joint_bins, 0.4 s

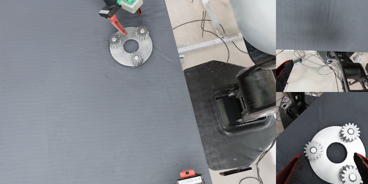R joints 15 114 -50 13 -64 -75, 215 -241 99, -40 48 -78, 77 64 0, 64. L joints -29 122 -22 6 87 -102, 173 237 159, -15 -7 -99, 2 -100 7, 93. Camera 273 132 709, -6 -26 -97, -98 22 0

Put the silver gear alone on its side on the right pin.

137 133 120 138 123 126 177 128 128 128 128 128 128 255
